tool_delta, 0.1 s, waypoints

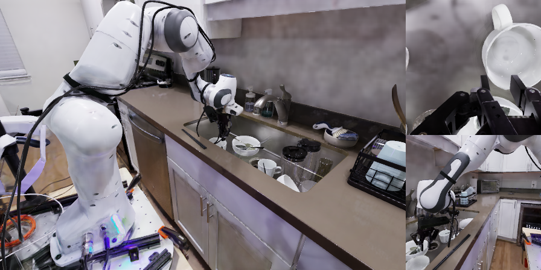R 98 509 962, -4 99 13, -24 -13 96, 32. Camera 458, -1 46 89, 100 2 0

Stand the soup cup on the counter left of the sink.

R509490501501502497499
